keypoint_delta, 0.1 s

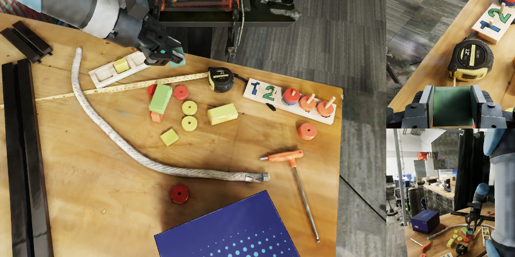R -41 443 416, 70 70 17, 23 0 -97, 30. Camera 559, 0 89 45, 100 0 0

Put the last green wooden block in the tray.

R426520531487499510483499573
